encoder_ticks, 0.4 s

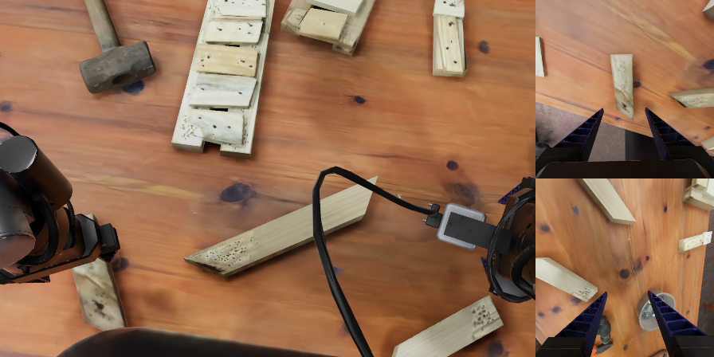R joints -14 -61 9 -130 -52 88 -129, 352 -296 142, 35 9 -93, 93 -16 33, 75. L joints -21 54 -20 -131 59 108 10, 242 236 102, 0 0 -100, 43 -90 0, 80. Camera 141 -32 863, 32 4 -95, 13 -99 0
1884,1349,2146,565,1456,3055,586,75,1814,2658,1817,555,2724,3277,2167,80

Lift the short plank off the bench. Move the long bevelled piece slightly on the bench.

1867,1288,2228,525,1414,3078,484,75,1790,2708,1774,551,2752,3229,2137,80
